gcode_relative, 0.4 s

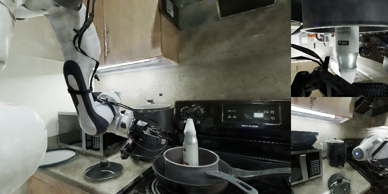R 540 -87 153, 30 -92 -25, 95 30 2, 87. Camera -26 -313 318, 85 52 0, 52 -85 -3

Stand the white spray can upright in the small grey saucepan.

G91 G1 X-11.5 Y41.0 Z40.1 A-0.1 B-0.1 C0.2 S87.7
